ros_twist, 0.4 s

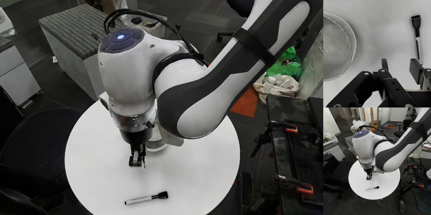R 591 153 117, -1 -1 -100, -18 98 -1, 39. Camera 468 417 610, 17 -67 -72, -97 -23 -2

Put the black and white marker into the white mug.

twist: {linear: {x: -0.003, y: 0.081, z: -0.052}, angular: {x: 0.00, y: 0.01, z: 0.23}}
gripper: {position: 0.040}
